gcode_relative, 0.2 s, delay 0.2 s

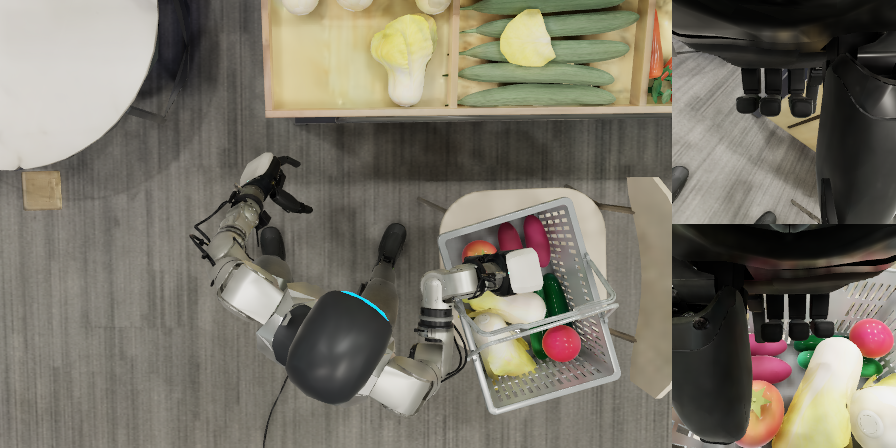R 254 -235 322, 26 24 -94, 64 -77 -3, 85, tips -60 58 185, -64 158 191, -53 90 120, -71 98 115, -89 105 108. L 154 192 154, 36 -70 -61, -59 -68 43, 107, tips -27 -42 191, -29 -165 198, -30 -90 129, -51 -94 125, -70 -101 123. Camera 232 105 1731, -7 -2 -100, 54 -84 -2

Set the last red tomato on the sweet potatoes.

T1 G91 G1 X-1.0 Y-0.2 Z-5.2 A0.7 B1.2 C-1.8 S91.9
